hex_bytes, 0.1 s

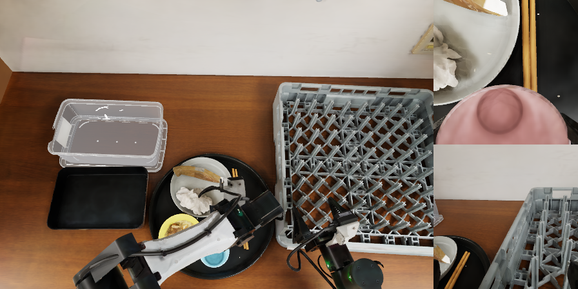R 231 730 197, -28 7 96, 95 14 27, 94. L 44 835 211, -3 91 42, 100 -1 10, 75. Camera 913, 0 90 44, 100 0 0

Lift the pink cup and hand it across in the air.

8397E68308397AD8A900082E8057977D981A7EE4FC
